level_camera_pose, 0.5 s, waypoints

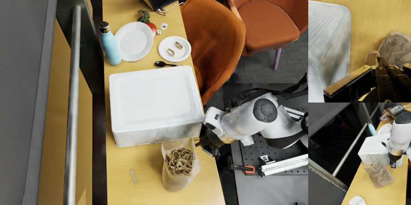R 175 887 269, -34 94 1, 25 10 -96, 2. Camera 1009, 0 89 45, 100 0 0
R544722317466594501525510404002

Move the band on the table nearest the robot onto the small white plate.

R545699328476597499522504403000
